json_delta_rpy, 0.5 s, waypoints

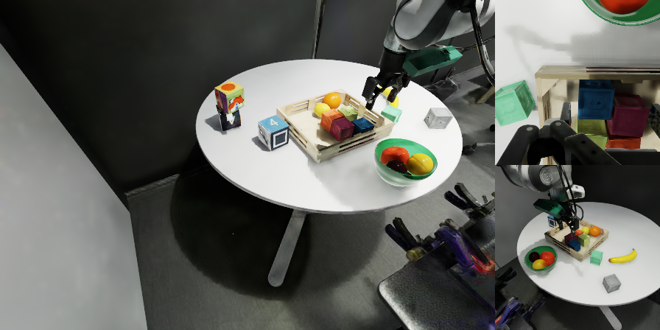R 556 -57 156, 3 -3 -100, 6 100 -3, 78. Camera 144 546 568, 65 -26 -71, -43 -90 -7

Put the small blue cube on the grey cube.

{"arm": {"position": {"x": 23.8, "y": -4.2, "z": -57.6}, "rotation": {"roll": 1.5, "pitch": 1.7, "yaw": -0.4}}}
